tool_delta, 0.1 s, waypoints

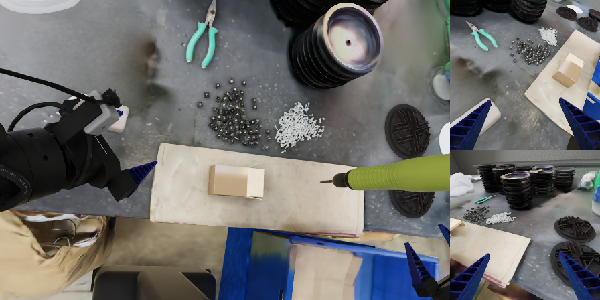R 638 561 -78, -32 28 91, 95 4 32, 103. L 48 589 100, 77 53 35, 53 -24 -81, 103. Camera 698, 33 93 14, 94 -33 0

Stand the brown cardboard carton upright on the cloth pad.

L509523523491496506500
